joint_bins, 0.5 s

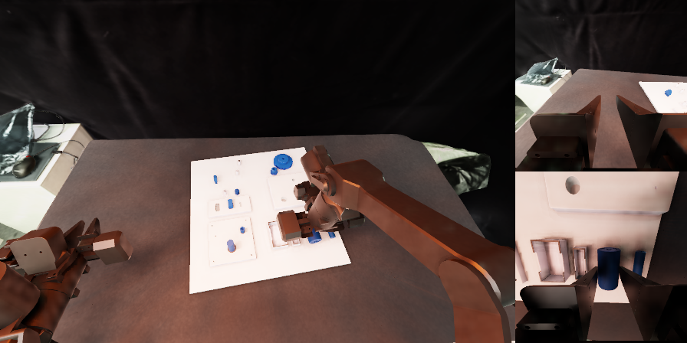R joints 13 111 80 -56 0 2, 359 -169 37, 5 1 -100, 18 -98 0, 29. L joints 10 63 19 26 -1 0, 340 313 138, 93 18 -31, 19 -98 0, 23. Camera 164 -24 556, 59 -2 -81, -2 -100 1

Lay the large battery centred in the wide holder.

128 124 136 117 128 127 68 128 128 128 128 128 128 68
